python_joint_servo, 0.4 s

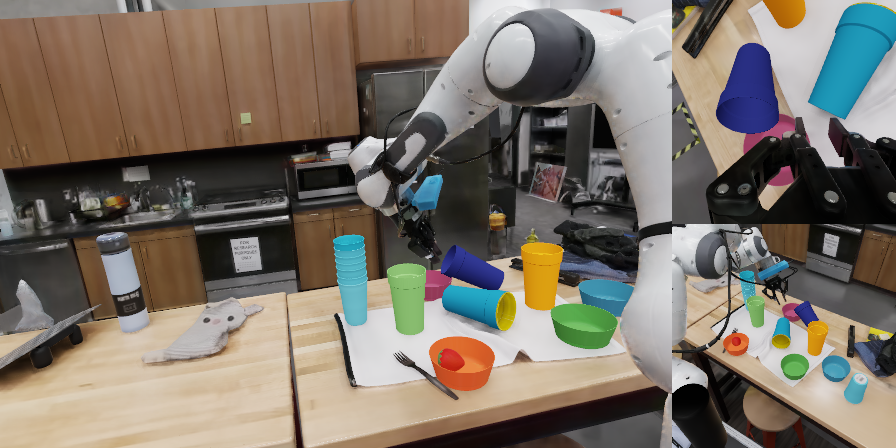R joints 4 24 6 -99 -34 108 -23, 622 -21 146, -8 -51 -85, -75 59 -29, 32. Camera -207 435 494, 94 -23 -25, -27 -96 -10
arm.servo_j([0.066, 0.411, 0.101, -1.724, -0.594, 1.892, -0.402])
arm.gripper.move(0.032)

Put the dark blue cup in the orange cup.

arm.servo_j([0.088, 0.529, 0.079, -1.605, -0.687, 1.839, -0.474])
